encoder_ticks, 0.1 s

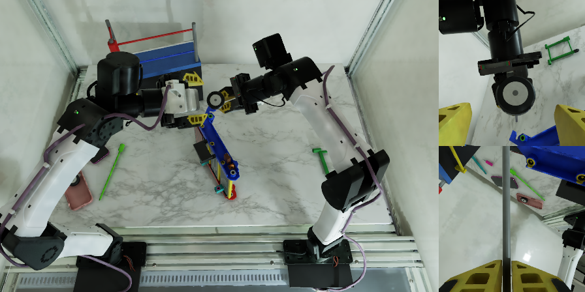R joints 28 100 111 -65 -41 100, 316 -18 323, 9 79 -61, -83 -28 -48, 6. L joints -33 74 92 -40 33 49, 251 28 423, 33 -89 -33, -83 -11 -55, 64. Camera -170 -5 946, 50 -1 -87, -1 -100 1
2369,3187,3309,1306,1576,3182,6,1677,2893,3090,1590,2425,2606,64

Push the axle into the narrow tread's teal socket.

2373,3177,3310,1319,1569,3185,0,1677,2897,3095,1582,2423,2604,64
